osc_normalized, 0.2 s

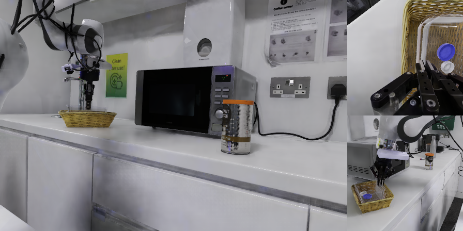R 501 378 89, 9 18 -98, 55 81 20, 8. Camera -75 -448 116, 83 56 -5, 56 -83 5

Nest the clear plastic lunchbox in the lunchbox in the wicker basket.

[0.002, -0.001, -0.027, 0.005, 0.003, -0.003, 1.00]
